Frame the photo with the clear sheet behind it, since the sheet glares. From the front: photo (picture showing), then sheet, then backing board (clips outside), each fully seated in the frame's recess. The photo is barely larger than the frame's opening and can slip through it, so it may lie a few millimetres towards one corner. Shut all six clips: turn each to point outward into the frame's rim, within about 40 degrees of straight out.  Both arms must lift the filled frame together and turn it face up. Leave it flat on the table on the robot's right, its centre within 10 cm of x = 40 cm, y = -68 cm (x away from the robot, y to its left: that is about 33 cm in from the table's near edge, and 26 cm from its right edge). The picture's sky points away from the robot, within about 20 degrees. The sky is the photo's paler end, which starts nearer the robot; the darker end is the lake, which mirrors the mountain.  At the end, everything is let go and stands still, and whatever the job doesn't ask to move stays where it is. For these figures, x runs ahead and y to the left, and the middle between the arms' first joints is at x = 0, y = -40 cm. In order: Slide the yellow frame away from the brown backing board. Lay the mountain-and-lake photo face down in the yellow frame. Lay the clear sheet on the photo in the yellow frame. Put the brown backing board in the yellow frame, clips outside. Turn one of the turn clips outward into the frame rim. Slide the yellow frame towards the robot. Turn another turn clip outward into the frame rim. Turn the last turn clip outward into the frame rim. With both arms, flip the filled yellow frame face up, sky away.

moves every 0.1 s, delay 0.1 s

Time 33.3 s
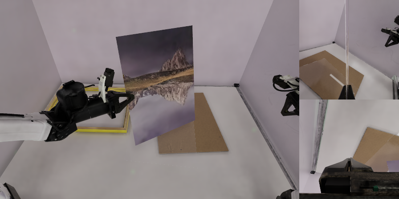C541 R622608364486595528408498461000 L495598374585504552551469420002

L463494510524484516499
L464495510523484517499
L463497510523484518499
L463499510522484519499
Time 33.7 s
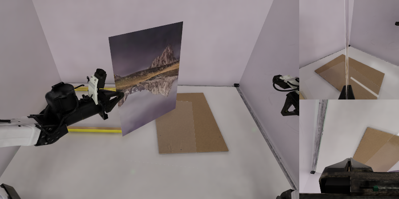C541 R622608364486595528408498461000 L486597376577503564564493423002

L462501510521484519499
L462503510520484520499
L463505510520485520499
L464506510519485521499
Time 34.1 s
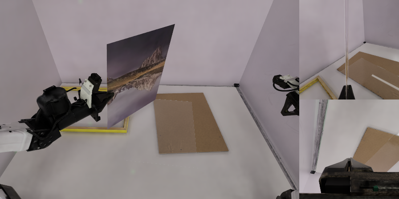C541 R622608364487595528408498461000 L477599378568504573572518433002

L464507511519485522499
L465505511519485521499
L465504511519485522499
L465504511519485522499
